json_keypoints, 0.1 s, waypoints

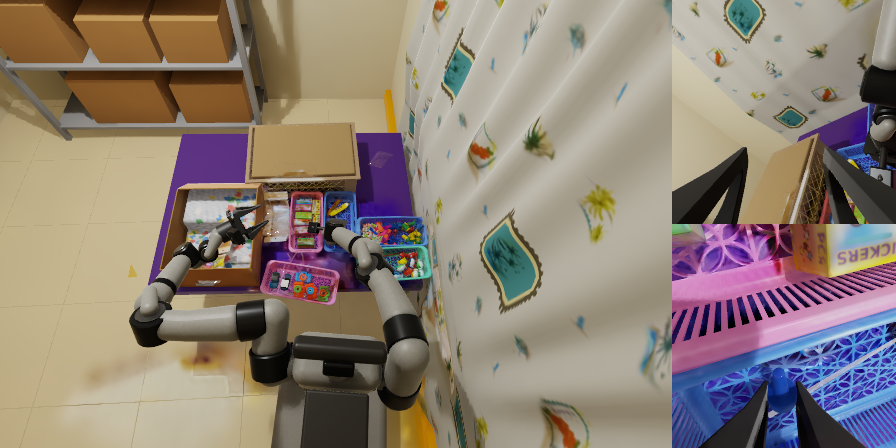R 532 36 22, 27 -2 -96, 96 -8 27, 18. L 414 265 362, 55 -83 8, -54 -42 -73, 52. Camera -118 8 1329, 48 2 -88, 9 -100 2
{"right": {"points": [499.7, 38.9, 137.6, 513.7, 37.7, 16.9, 550.4, 34.5, 27.3]}, "left": {"points": [347.9, 364.4, 352.2, 394.6, 249.4, 335.4, 433.2, 279.8, 387.7]}}

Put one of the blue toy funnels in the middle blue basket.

{"right": {"points": [499.4, 38.7, 137.0, 507.3, 38.0, 14.5, 556.5, 34.1, 28.4]}, "left": {"points": [348.4, 365.1, 352.5, 395.6, 250.4, 335.4, 434.1, 280.8, 387.6]}}
